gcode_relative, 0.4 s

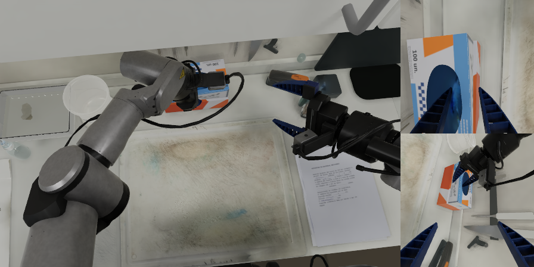R 441 -189 224, 61 66 -44, 50 10 86, 102. L 553 0 100, 24 -33 -91, -97 -3 -25, 45. Camera 168 30 869, 32 -3 -95, -10 -99 0

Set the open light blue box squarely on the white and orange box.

T1 G91 G1 X0.0 Y0.0 Z0.0 A0.0 B0.0 C0.0 S102.2
T2 G91 G1 X-9.0 Y12.5 Z35.3 A-0.1 B0.0 C0.1 S45.6
